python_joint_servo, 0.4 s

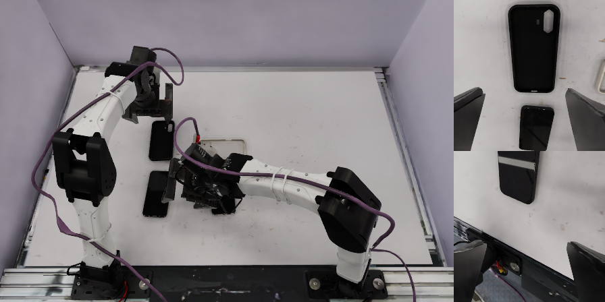R joints 60 107 80 -27 -5 64, 195 126 105, 22 55 -81, 3 -83 -56, 86. L joints -10 119 110 -59 -5 -11, 449 228 125, 37 2 -93, 2 -100 -2, 85. Camera -153 1 944, 51 0 -86, 0 -100 -1
right.servo_j([1.042, 1.862, 1.392, -0.472, -0.086, 1.115])
right.gripper.move(0.086)
left.servo_j([-0.180, 2.081, 1.915, -1.036, -0.082, -0.184])
left.gripper.move(0.085)

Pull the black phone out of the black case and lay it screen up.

finish()
